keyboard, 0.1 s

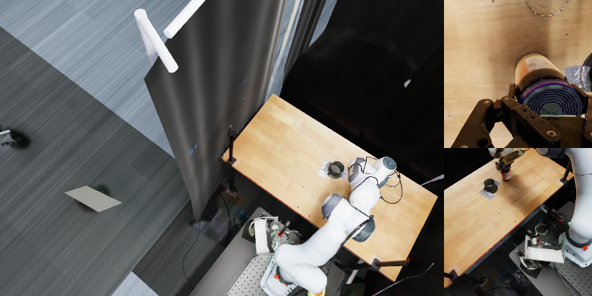R 814 1780 511, 0 100 0, -75 0 66, 72. Camera 1870, 0 93 38, 100 0 0

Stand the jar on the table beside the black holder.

> x35
